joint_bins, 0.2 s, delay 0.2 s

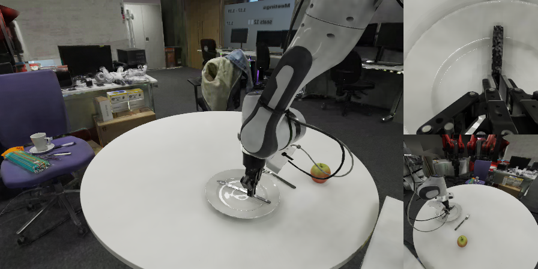R joints 8 26 -8 -137 10 162 -17, 488 -11 37, -1 0 -100, -13 99 1, 11. Camera 171 533 549, 64 -64 -43, -71 -70 -2

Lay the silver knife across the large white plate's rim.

128 128 128 128 128 128 128 9
